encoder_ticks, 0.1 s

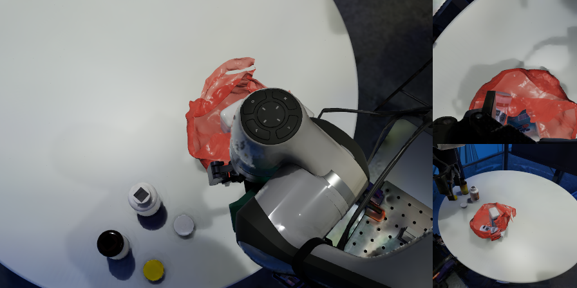R joints -14 -23 15 -157 10 132 41, 373 1 201, 0 0 -100, 73 68 0, 88. Camera 314 199 1184, 14 -21 -97, -83 -56 0
1887,1787,2218,264,2158,3554,2510,88

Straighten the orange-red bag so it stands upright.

1886,1791,2219,268,2157,3555,2510,88
